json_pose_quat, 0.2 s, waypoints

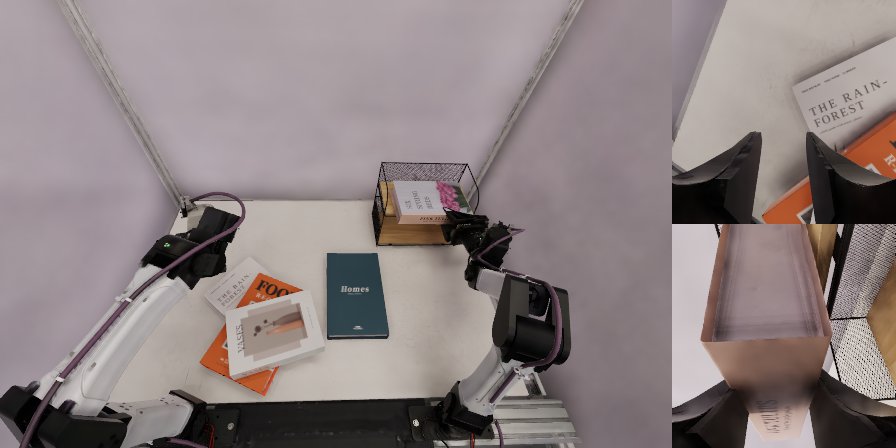R 511 -370 195, 99 12 -8, -8 1 -100, 39. L 297 301 245, 57 50 -66, 43 -86 -28, 36. Camera -68 1 836, 64 -4 -77, -2 -100 3
{"right": {"position": [0.511, -0.370, 0.195], "rotation": [0.513, -0.545, 0.491, -0.445], "gripper": 0.039}, "left": {"position": [0.297, 0.301, 0.245], "rotation": [0.216, -0.896, -0.155, -0.354], "gripper": 0.036}}

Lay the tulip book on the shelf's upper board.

{"right": {"position": [0.516, -0.371, 0.201], "rotation": [0.513, -0.540, 0.489, -0.454], "gripper": 0.034}}
